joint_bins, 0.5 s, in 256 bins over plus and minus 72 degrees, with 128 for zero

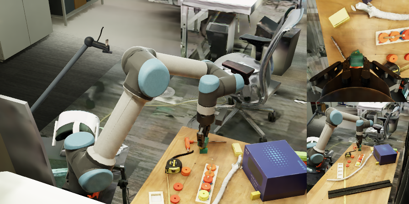R joints -315 -123 -79 112 -90 -128, 445 256 58, -1 0 -100, -13 -99 1, 37. Camera 620 -1011 1064, -25 80 -54, 95 30 0

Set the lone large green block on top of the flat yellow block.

128 128 127 129 128 128 0
